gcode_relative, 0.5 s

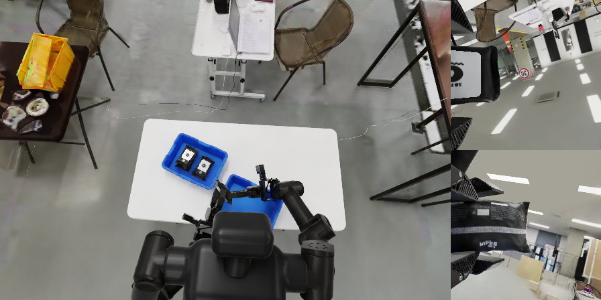R 296 34 272, -24 95 20, 24 25 -94, 64. L 333 60 289, 95 -24 19, -25 -25 94, 101. Camera 23 33 1507, 37 2 -93, 6 -100 1

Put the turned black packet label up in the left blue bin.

T1 G91 G1 X0.7 Y0.0 Z0.2 A0.0 B0.0 C0.0 S43.8
T2 G91 G1 X-1.2 Y0.0 Z-0.6 A0.2 B0.1 C0.0 S22.8
